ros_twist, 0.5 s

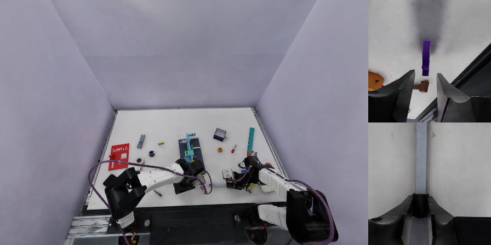R 160 -216 19, 2 69 -73, 100 -4 -1, 20. L 147 74 48, -1 3 -100, -97 -26 0, 32. Camera -55 41 878, 62 -2 -79, -4 -100 0

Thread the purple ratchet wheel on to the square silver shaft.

right_twist: {linear: {x: 0.000, y: 0.000, z: 0.000}, angular: {x: 0.00, y: 0.00, z: 0.00}}
right_gripper: {position: 0.009}
left_twist: {linear: {x: -0.001, y: 0.003, z: -0.005}, angular: {x: 0.00, y: 0.00, z: 0.00}}
left_gripper: {position: 0.032}
